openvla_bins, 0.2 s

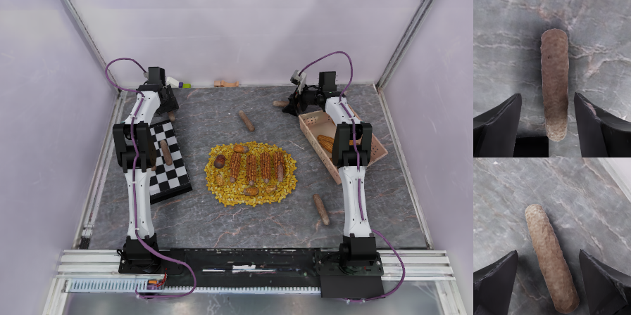R 211 -225 1195, -79 -15 59, 47 -77 43, 64. L -286 -195 1197, -10 -6 99, 94 -34 7, 51. Camera 959, -4 -49 -87

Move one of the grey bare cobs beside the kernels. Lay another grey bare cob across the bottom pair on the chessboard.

128 132 133 127 128 127 198 128 131 133 126 128 128 156
